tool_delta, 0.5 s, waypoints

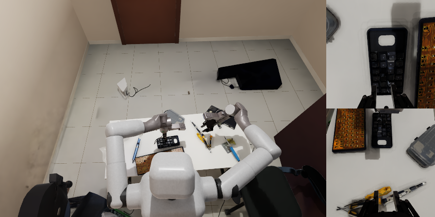R 257 1165 575, -61 79 -10, -16 1 99, 28. L -20 1232 534, 0 100 0, 17 0 -99, 27. Camera 1296, -2 84 54, 100 2 0

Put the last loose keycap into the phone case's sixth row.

R500500500500500500501 L445499488500500500501
